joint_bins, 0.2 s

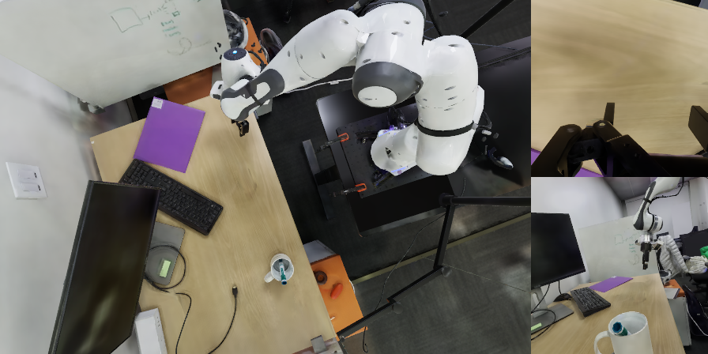R joints -42 40 8 -109 29 142 -72, 535 -282 102, 17 34 -92, -23 93 30, 70. Camera 519 29 1126, -3 -8 -100, -95 31 0

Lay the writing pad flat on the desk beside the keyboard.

117 134 114 133 151 130 126 204
